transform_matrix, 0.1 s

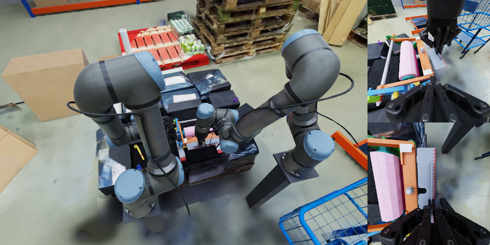R 251 40 209, -3 1 -100, -100 -1 3, 5. L 310 155 217, -18 -67 -72, -97 25 1, 0. Camera -264 245 1146, 59 -12 -79, -22 -98 -1
right matrix: 0.008 -1.000 -0.030 0.251 -1.000 -0.008 0.007 0.040 -0.007 0.030 -1.000 0.209; gripper: 0.005
left matrix: -0.171 -0.968 -0.183 0.310 -0.698 0.250 -0.671 0.155 0.696 0.013 -0.718 0.217; gripper: 0.000

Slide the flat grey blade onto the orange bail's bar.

right matrix: 0.006 -1.000 -0.030 0.253 -1.000 -0.006 0.007 0.039 -0.007 0.030 -1.000 0.206; gripper: 0.000
left matrix: -0.171 -0.968 -0.181 0.310 -0.699 0.249 -0.671 0.155 0.695 0.012 -0.719 0.217
